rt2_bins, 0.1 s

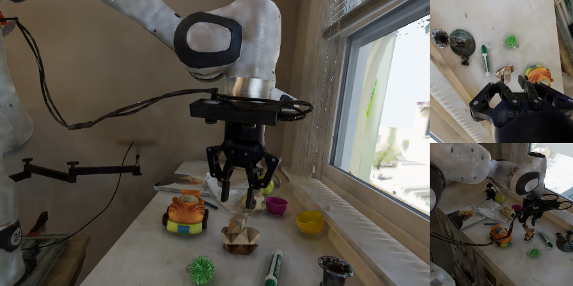R 485 -151 103, -1 -1 -100, -77 63 0, 45. Camera 329 -562 266, 24 96 -14, 97 -23 8

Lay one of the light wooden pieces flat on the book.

0 128 128 128 128 128 128 125
